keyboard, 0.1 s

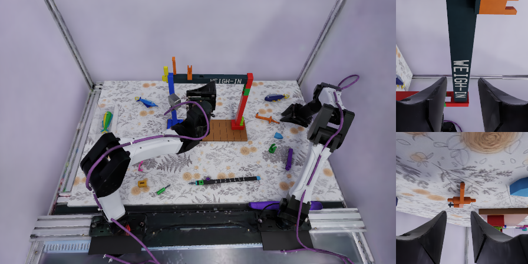R 436 848 679, -37 92 16, -32 4 -95, 32. L 60 583 598, 0 -1 100, -2 -100 -1, 41. Camera 899, 2 82 57, 100 -2 0

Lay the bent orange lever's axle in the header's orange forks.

R> f3 w1
